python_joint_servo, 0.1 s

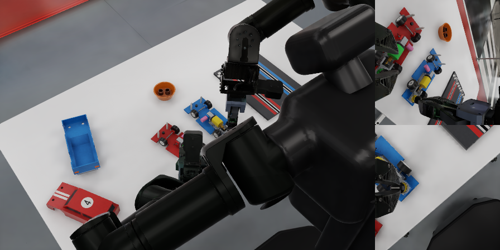R joints -94 -21 118 -95 50 -51 38, 358 -54 54, 3 1 -100, -76 64 -2, 7. L joints -34 75 -89 -130 50 -2 27, 338 100 91, 66 -55 -51, -64 -77 0, 29. Camera -280 566 1170, 51 -36 -78, -59 -81 -1
right.servo_j([-1.646, -0.369, 2.057, -1.660, 0.878, -0.896, 0.664])
right.gripper.move(0.007)
left.servo_j([-0.597, 1.304, -1.561, -2.276, 0.866, -0.031, 0.473])
left.gripper.move(0.029)

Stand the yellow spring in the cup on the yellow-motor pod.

right.servo_j([-1.649, -0.330, 2.009, -1.710, 1.306, -1.083, 0.338])
right.gripper.move(0.000)
left.gripper.move(0.030)
